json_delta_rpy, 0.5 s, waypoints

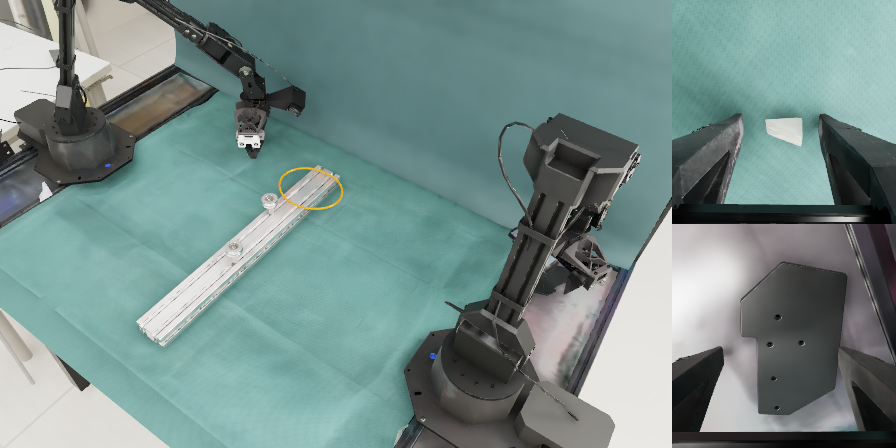R 294 -493 14, 1 -1 -100, 43 90 0, 63. L 248 201 13, -2 1 -100, -81 -59 1, 40. Camera -460 -528 815, 56 39 -73, 58 -81 1

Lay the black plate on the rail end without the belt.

{"right": {"position": {"x": 4.2, "y": 5.2, "z": 4.0}, "rotation": {"roll": -0.1, "pitch": -1.1, "yaw": 0.4}}, "left": {"rotation": {"roll": -0.1, "pitch": 0.0, "yaw": 0.0}, "grip": 0.62}}
